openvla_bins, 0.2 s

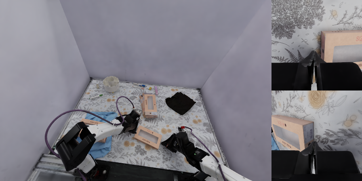R 189 356 733, -38 3 93, 70 66 26, 0. L -10 287 786, 30 29 91, 90 22 -37, 0. Camera 805, 3 -66 -75

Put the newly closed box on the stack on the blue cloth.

122 124 128 131 128 130 0 143 124 123 129 134 125 0
